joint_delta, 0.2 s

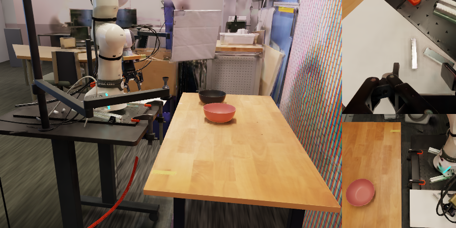R joints 42 1 53 -165 -29 138 -13, 33 235 127, 35 -35 -87, -71 -71 0, 60. Camera 569 -1275 553, -20 92 -34, 98 21 0

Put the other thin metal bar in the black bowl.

R495525494508466497524485
